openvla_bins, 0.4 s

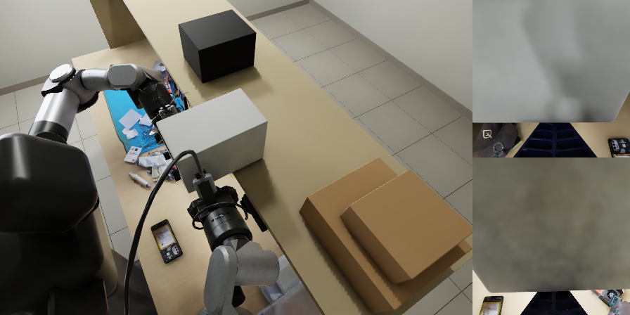R -84 69 715, -37 -51 77, 90 -41 16, 0. L -132 1 760, 53 84 -13, -84 49 -22, 0. Camera 1060, 1 -55 -83

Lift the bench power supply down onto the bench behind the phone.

122 131 126 127 125 125 0 122 130 126 128 130 131 0
